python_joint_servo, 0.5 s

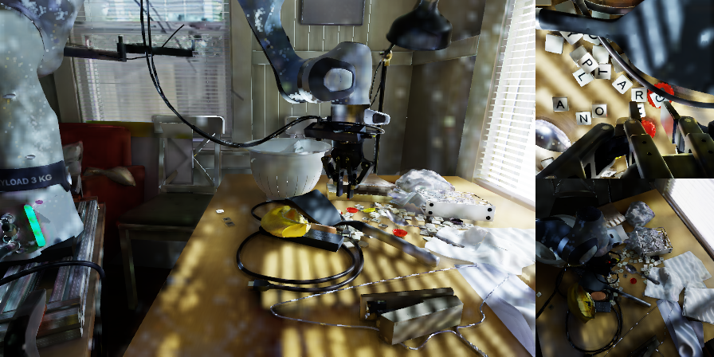R joints -12 37 8 -104 -9 142 -22, 649 -56 69, 1 -1 -100, -40 92 -2, 26. Camera 151 -671 315, 40 88 -27, 91 -42 1
arm.servo_j([-0.216, 0.641, 0.137, -1.823, -0.155, 2.482, -0.380])
arm.gripper.move(0.026)

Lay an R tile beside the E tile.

arm.servo_j([-0.223, 0.750, 0.147, -1.741, -0.166, 2.492, -0.408])
arm.gripper.move(0.027)
